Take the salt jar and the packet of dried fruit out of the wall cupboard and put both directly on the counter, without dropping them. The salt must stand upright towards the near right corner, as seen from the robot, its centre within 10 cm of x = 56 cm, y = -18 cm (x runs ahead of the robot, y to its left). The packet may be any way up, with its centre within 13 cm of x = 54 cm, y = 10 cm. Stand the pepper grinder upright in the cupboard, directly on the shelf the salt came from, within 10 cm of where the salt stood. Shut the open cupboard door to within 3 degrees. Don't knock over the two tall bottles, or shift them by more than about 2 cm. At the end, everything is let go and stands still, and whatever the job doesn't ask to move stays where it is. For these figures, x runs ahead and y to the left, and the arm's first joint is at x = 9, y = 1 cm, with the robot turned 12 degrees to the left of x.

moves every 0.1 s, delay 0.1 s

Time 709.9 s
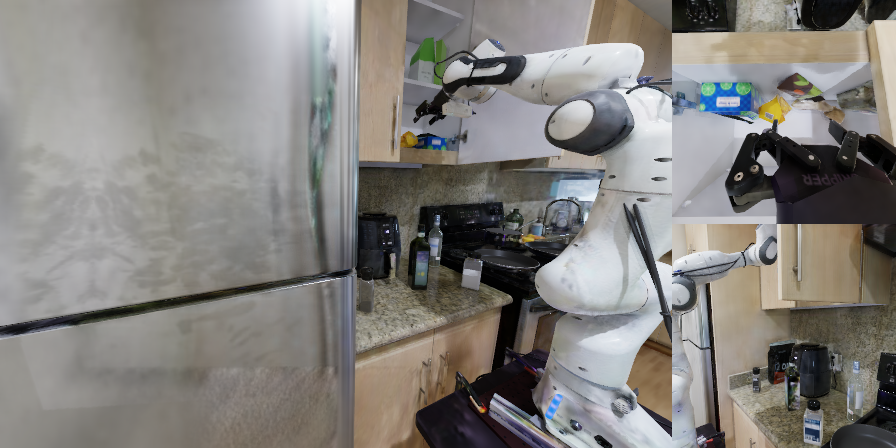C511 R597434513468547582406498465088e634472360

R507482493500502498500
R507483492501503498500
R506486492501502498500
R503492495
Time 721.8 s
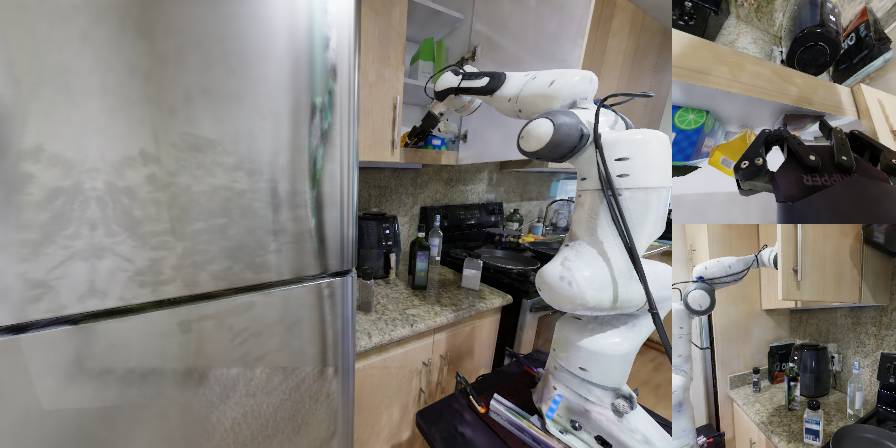C511 R587460515456570557423504436060e632476374

R516480470
R516481462502499503490
R516483457502498503490
R520484452502497504490
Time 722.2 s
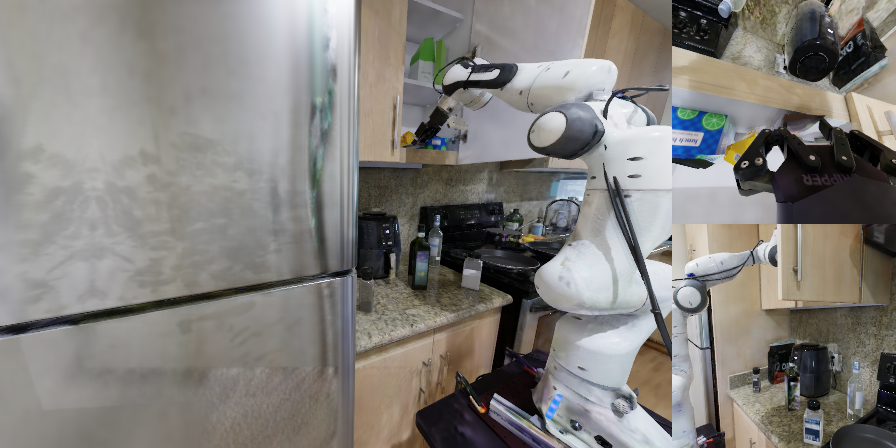C511 R594458509458571557422505437060e634474368

R516485459502497504490
R517485457502497504490
R517485456503498504490
R520485453503497504490
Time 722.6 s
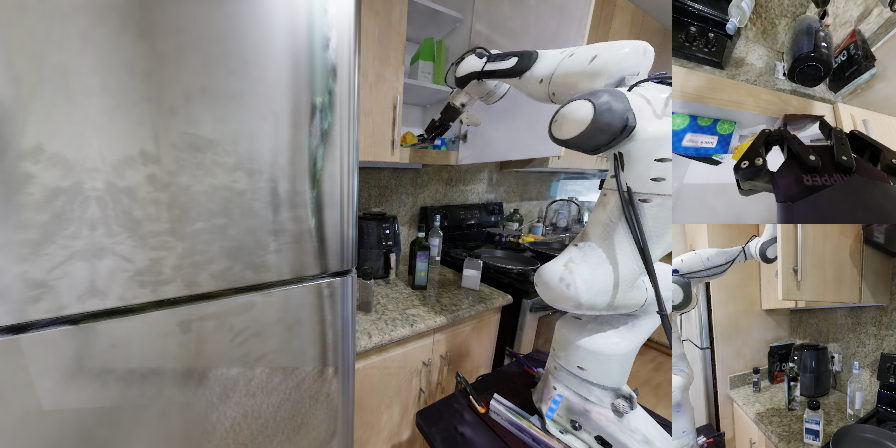C511 R601458499459571557422505437060e636472357

R514485461503497505490
R516485459503497505490
R517485458503497505490
R520485454503497504490
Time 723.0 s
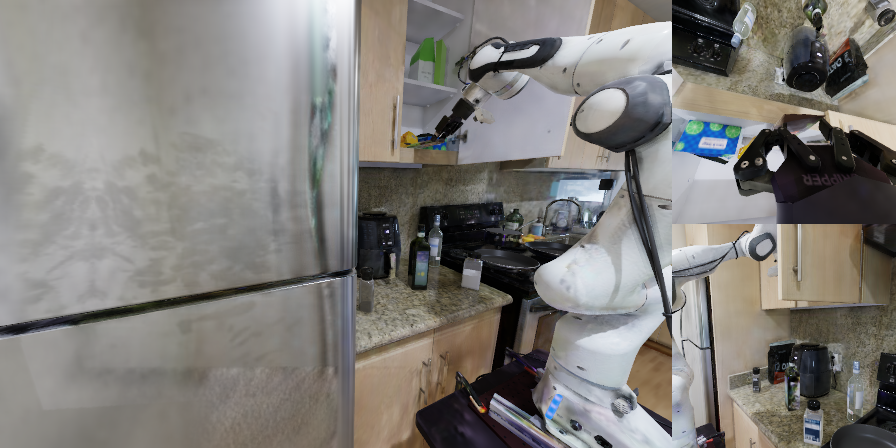C511 R608458489459571557422505437060e637471347

R514484462503497504490
R512489460503496504490
R511495459503495504490
R513501456503495504490
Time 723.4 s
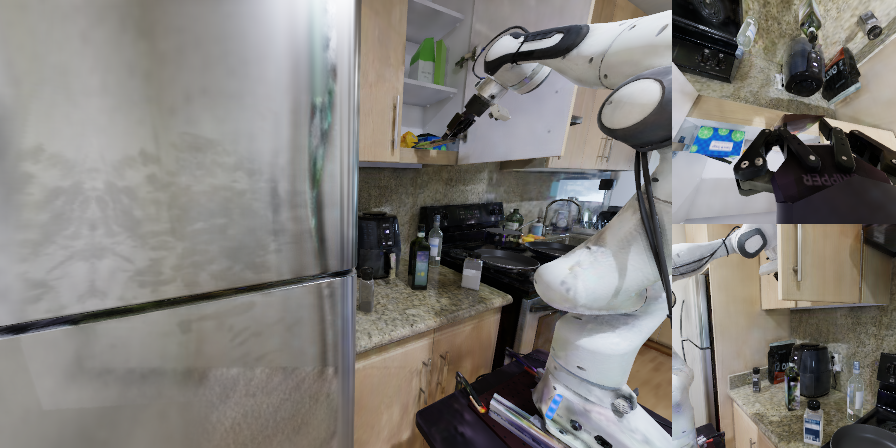C511 R614459479459572556423505437060e638472337

R509497465503496505490
R504505468503494505490
R498512470503493504490
R496521471502491503490
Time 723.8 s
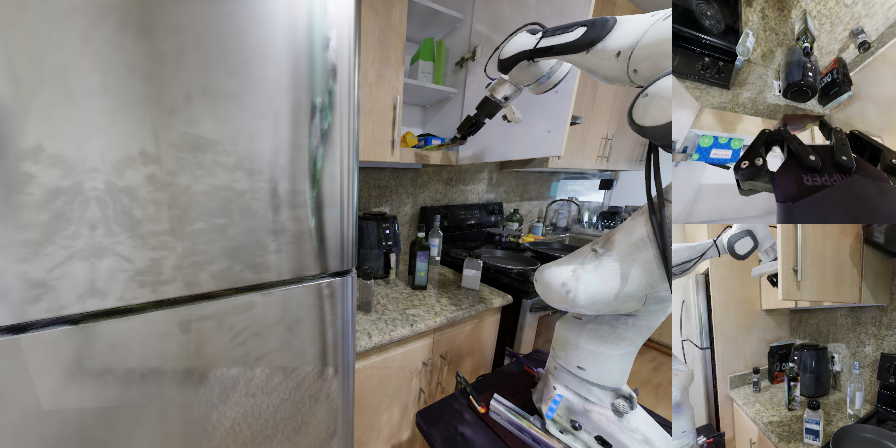C511 R618465470458573554425505435060e639474328

R495513477503493504490
R492514480503493504490
R490516483504492505490
R487521485504491504490
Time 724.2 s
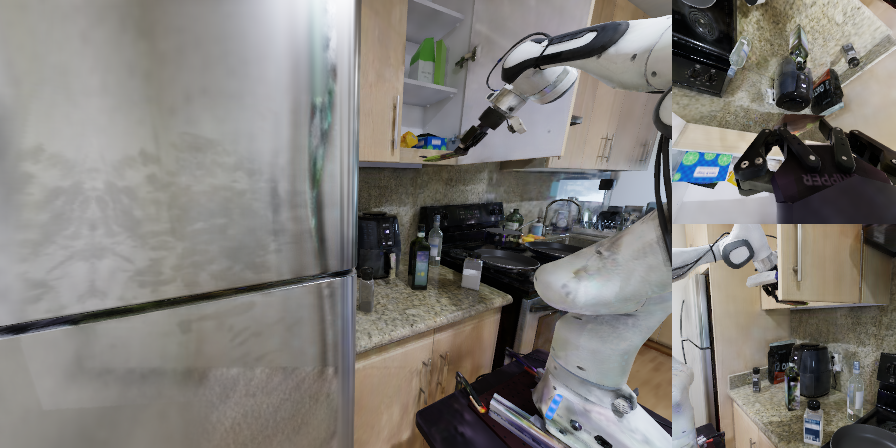C511 R618476463457576549429504430060e640476321

R488512490505493505490
R488513491505493505490
R487514490505493505490
R486518489505492505490
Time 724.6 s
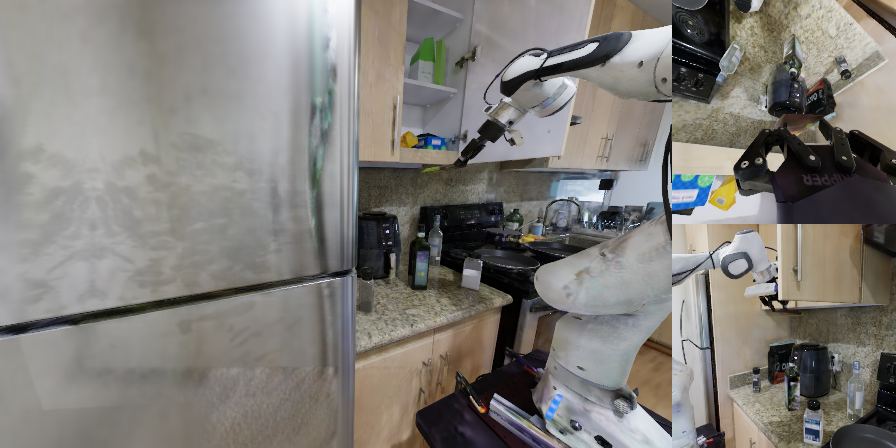C511 R616488459455578544434504425060e640477316

R488509492505494505490
R488511492505494505490
R487513492506493505490
R486518491505493505490
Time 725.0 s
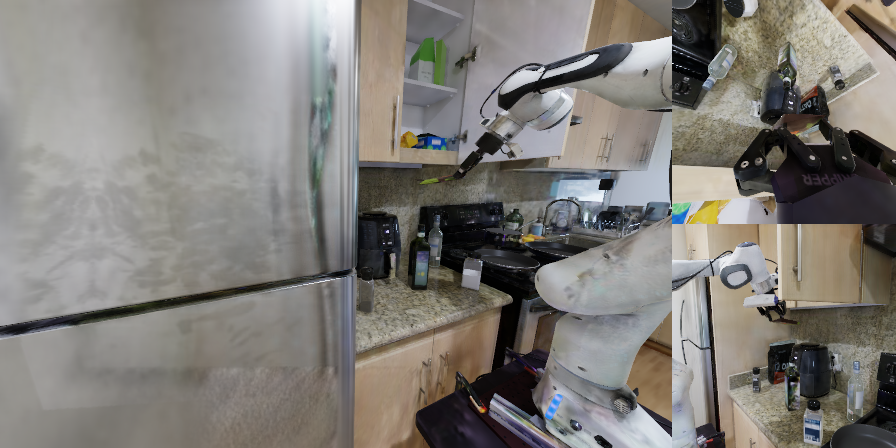C511 R614499456454579540438503421060e641479313

R487509493506494506490
R487510493505494506490
R487512493505494506490
R486517492505493505490
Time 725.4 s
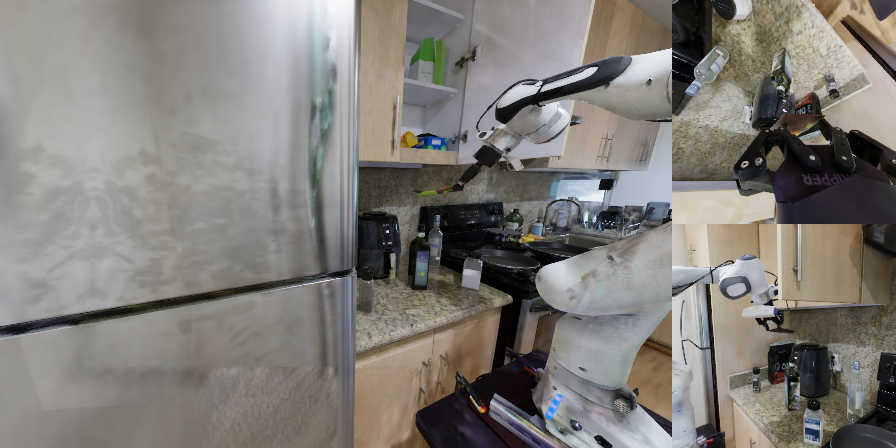C511 R612510452452580535443503418060e642481310

R488509495506494506490
R487510496506494506490
R487512496505493506490
R485517495505492506490
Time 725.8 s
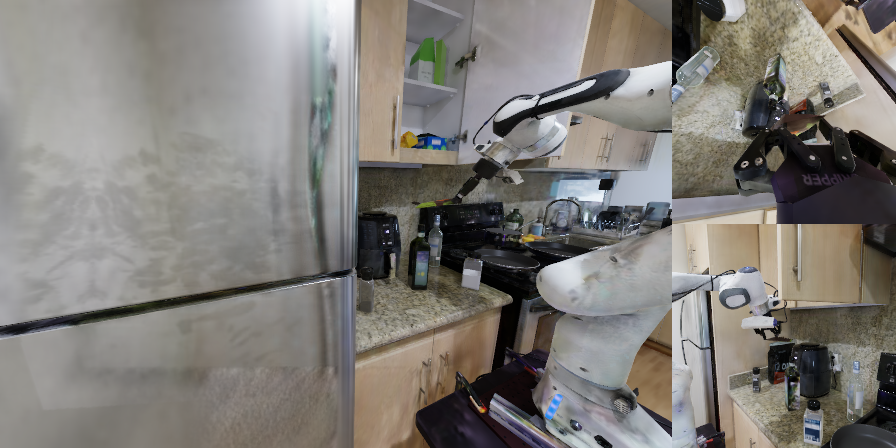C511 R610521448451582531449502414060e644482308

R487509498505494506490
R486511500505493506490
R486512500506492506490
R485518500505491506490
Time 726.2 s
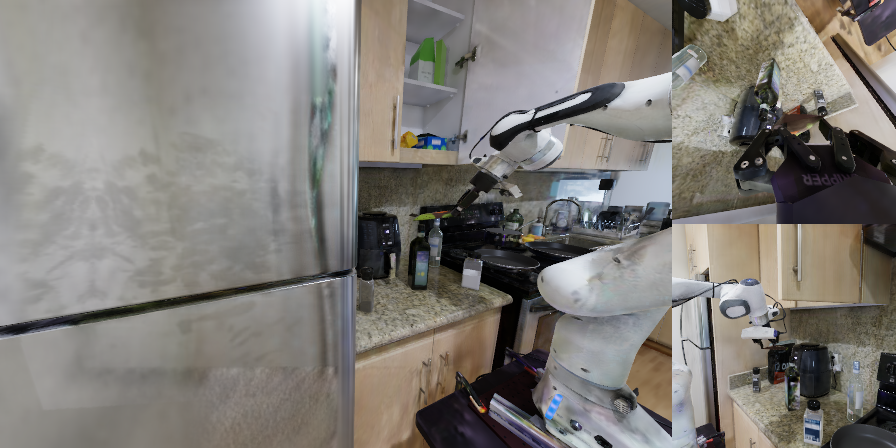C511 R608533445450583526456501410060e646482307

R487509503505493506490
R486511505505492507490
R486514507505490507490
R485520508505489507490
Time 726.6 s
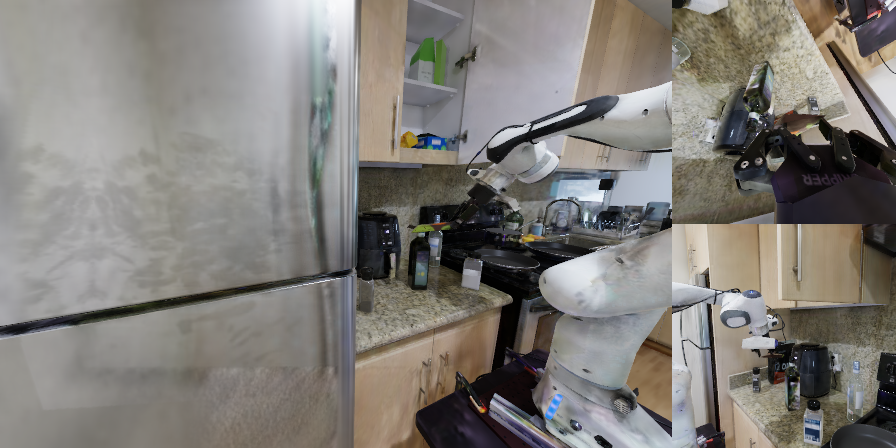C511 R606543442448583521465501406060e648482308

R487513511505491506490
R486515514504491506490
R485517515504489506490
R485523515504488507490
